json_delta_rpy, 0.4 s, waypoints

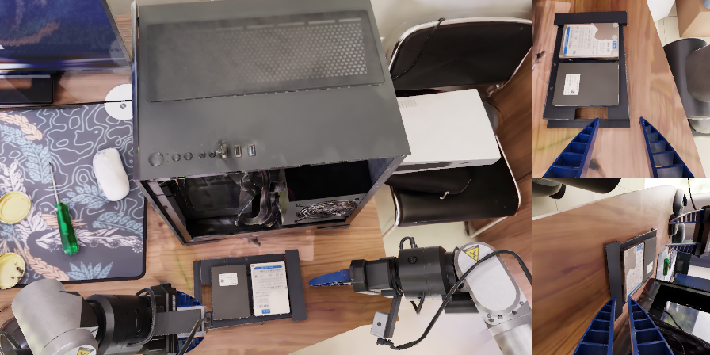R 248 -144 40, 5 85 -53, 3 53 85, 15. L 194 91 53, 0 -55 -84, -100 -1 0, 50. Camera 155 -4 855, 36 -7 -93, -10 -99 4

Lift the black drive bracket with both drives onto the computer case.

{"right": {"position": {"x": 2.3, "y": 11.4, "z": -19.8}, "rotation": {"roll": 0.1, "pitch": 0.0, "yaw": -0.1}}, "left": {"position": {"x": 1.6, "y": -14.0, "z": -32.1}, "rotation": {"roll": 0.0, "pitch": 0.0, "yaw": -0.1}, "grip": 0.48}}
